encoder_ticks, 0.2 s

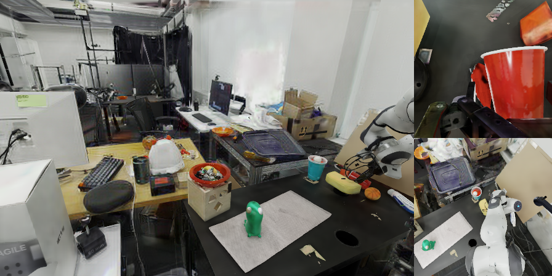R joints -43 83 -21 -63 87 149 68, 433 -627 33, 47 -15 -87, -13 -99 11, 80. Camera 245 601 618, 72 -61 -35, -64 -77 1
1562,2998,1811,1329,3036,3745,2817,80

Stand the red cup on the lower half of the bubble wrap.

1560,3009,1788,1338,2998,3724,2827,80
